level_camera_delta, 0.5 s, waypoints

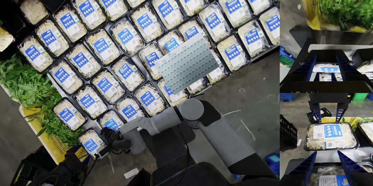R -196 764 -359, -61 67 -42, -56 0 83, 72. L -311 778 -425, 29 94 20, -56 0 83, 70. Camera 828, 0 99 -12, 100 0 0

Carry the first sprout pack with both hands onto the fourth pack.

R492504495501500500499 L508501505500499500499
